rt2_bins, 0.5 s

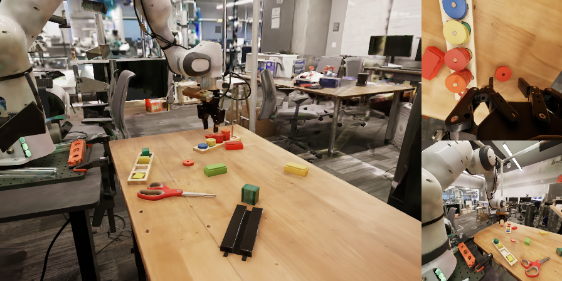R 621 163 35, 0 0 -100, -51 86 0, 50. Camera 329 -934 389, 24 91 -34, 97 -26 0

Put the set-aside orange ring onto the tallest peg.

0 127 127 118 128 128 130 97
